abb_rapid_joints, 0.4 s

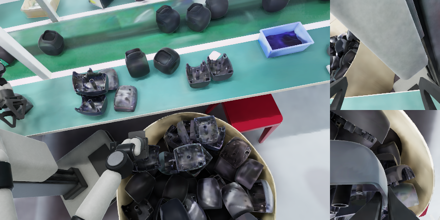R joints -26 88 -36 -129 -35 -21 -57, 385 -260 16, 19 6 -98, 55 82 15, 6. L joints -77 99 -122 -116 -34 -70 -1, 36 145 110, -22 -92 -33, -76 37 -53, 90. Camera 408 -480 752, 18 36 -92, 77 -63 -10
T_ROB_R: MoveAbsJ [-25.7,87.7,-35.7,-128.6,-35.0,-20.6,-56.5], vmax, fine, tool0;
T_ROB_R: g_MoveTo 6.4;
T_ROB_L: MoveAbsJ [-77.3,98.7,-122.4,-116.2,-33.7,-70.1,-0.8], vmax, fine, tool0;
T_ROB_L: g_MoveTo 90.0;

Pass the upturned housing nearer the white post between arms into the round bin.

T_ROB_R: MoveAbsJ [-20.9,91.9,-36.2,-130.8,-51.4,-12.8,-48.5], vmax, fine, tool0;
T_ROB_R: g_MoveTo 0.0;
T_ROB_L: MoveAbsJ [-65.1,104.6,-120.6,-106.6,-30.3,-75.5,-0.1], vmax, fine, tool0;
T_ROB_L: g_MoveTo 89.9;
